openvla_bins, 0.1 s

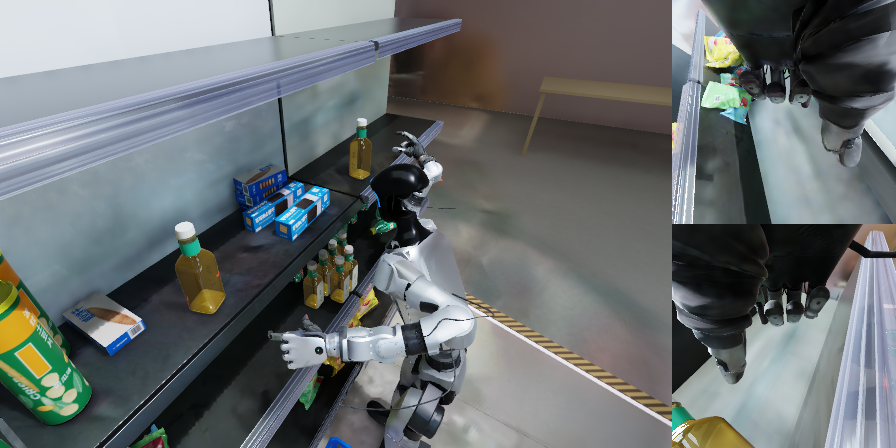R 209 -279 1166, -97 -21 8, -22 82 -53, 62, tips -12 -55 142, -11 -144 140, 8 -81 91, 20 -85 88, 33 -89 77. L -97 227 722, -29 -7 95, -93 25 -27, 62, tips -44 76 112, -36 161 108, -15 99 72, 1 101 74, 16 98 65. Camera 953, 0 -82 -57

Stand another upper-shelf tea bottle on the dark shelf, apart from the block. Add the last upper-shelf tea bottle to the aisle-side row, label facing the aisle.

123 124 125 127 123 123 255 128 128 128 128 128 128 128 128 128 128 128 128 128 128 128 125 121 119 126 125 129 255 128 128 128 128 128 128 128 128 128 128 128 128 128 128 128
